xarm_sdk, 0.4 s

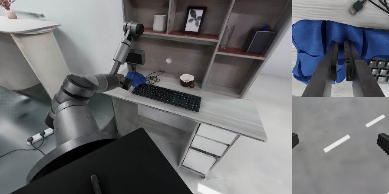R 662 -402 -149, 76 -2 -65, -2 -100 1, 92. L 487 764 109, 17 12 -98, 62 -79 1, 7. Base. Head 57 39. Camera 115 49 540, 43 65 -63, 84 -54 1
right.set_servo_cartesian([662.1, -401.7, -148.6, 179.5, -49.4, -0.7])
right.set_gripper_position(850)
left.set_servo_cartesian([486.6, 764.3, 108.6, 179.6, -12.2, 38.1])
left.set_gripper_position(63)
base.move(0.0, 0.0, 0.0)
head.move(57.3, 39.0)

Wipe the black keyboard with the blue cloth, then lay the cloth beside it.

right.set_servo_cartesian([662.1, -401.8, -148.7, 179.4, -49.3, -0.6])
left.set_servo_cartesian([454.0, 819.3, 154.3, 180.0, -13.9, 35.7])
left.set_gripper_position(23)
head.move(57.2, 39.0)
